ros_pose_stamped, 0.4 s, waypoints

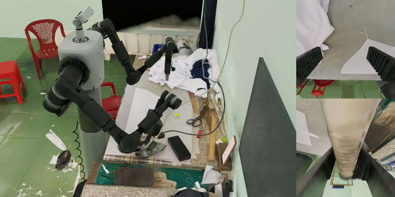R 400 -255 136, -32 -12 -94, 37 -93 -1, 33. L 478 429 140, -2 0 -100, 1 -100 0, 80. Camera 541 -1560 1297, -9 82 -56, 99 10 0
right_pose: {position: {x: 0.3996, y: -0.2547, z: 0.1364}, orientation: {x: 0.966, y: 0.186, z: -0.174, w: 0.031}}
right_gripper: {position: 0.0330}
left_pose: {position: {x: 0.4778, y: 0.4292, z: 0.1404}, orientation: {x: -1.000, y: -0.003, z: 0.008, w: 0.001}}
left_gripper: {position: 0.0800}

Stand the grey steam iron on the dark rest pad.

right_pose: {position: {x: 0.3708, y: -0.3279, z: 0.1437}, orientation: {x: 0.976, y: 0.128, z: -0.177, w: 0.025}}
right_gripper: {position: 0.0000}
